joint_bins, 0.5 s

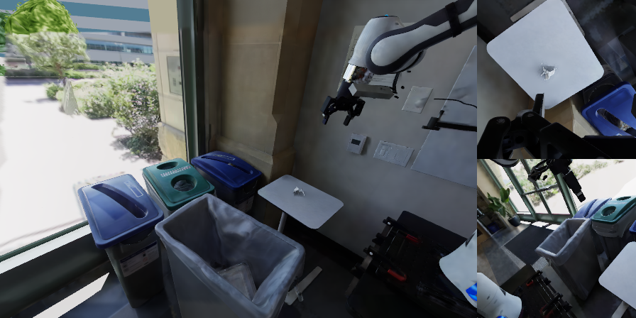R joints 0 -15 -10 -138 -8 134 28, 495 -102 507, 19 -8 -98, 56 83 4, 89. Camera 198 686 698, 65 -61 -44, -66 -75 6

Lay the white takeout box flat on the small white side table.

151 176 140 156 154 133 228 255
